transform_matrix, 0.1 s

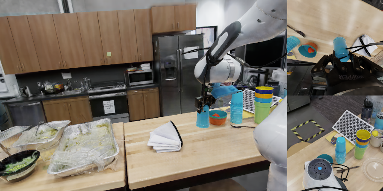R 468 -68 176, 27 4 -96, -14 99 0, 54. Camera -206 426 506, 94 -23 -26, -26 -96 -10
matrix: -0.952 -0.138 0.272 0.468 -0.132 0.990 0.040 -0.068 -0.275 0.003 -0.962 0.176; gripper: 0.054

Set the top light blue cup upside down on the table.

matrix: -0.957 -0.123 0.263 0.472 -0.118 0.992 0.034 -0.070 -0.265 0.001 -0.964 0.111; gripper: 0.014
